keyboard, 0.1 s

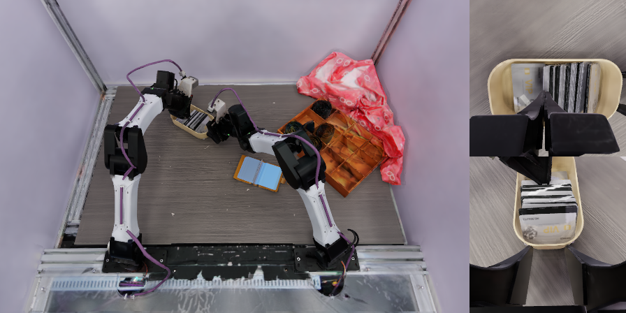R -103 924 642, -76 40 52, 57 1 82, 50. L -203 920 709, 41 79 46, 82 -10 -57, 0. Camera 966, -1 87 49, 100 2 0

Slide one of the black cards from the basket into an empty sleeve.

L> d1 r6 s1
